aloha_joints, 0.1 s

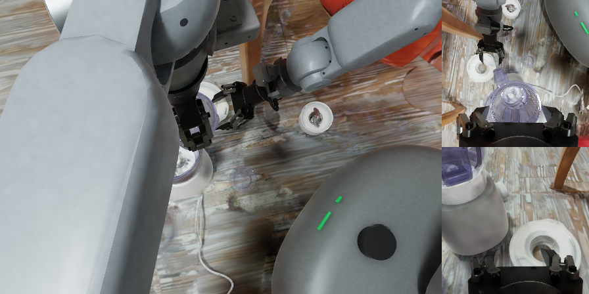R joints 2 63 -94 65 79 3 1, 523 -32 87, 41 53 -74, 79 -61 0, 66. L joints -43 -59 71 -91 -12 30 87, 473 74 495, 0 0 -100, -87 50 0, 80. Camera 345 157 1007, 12 -15 -98, -77 -64 0
[-0.756, -1.035, 1.235, -1.592, -0.215, 0.527, 1.510, 0.83, 0.034, 1.108, -1.636, 1.141, 1.377, 0.049, 0.013, 0.69]

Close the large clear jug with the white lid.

[-0.776, -1.005, 1.291, -1.518, -0.239, 0.479, 1.481, 0.41, 0.036, 1.115, -1.632, 1.132, 1.381, 0.044, 0.010, 0.68]
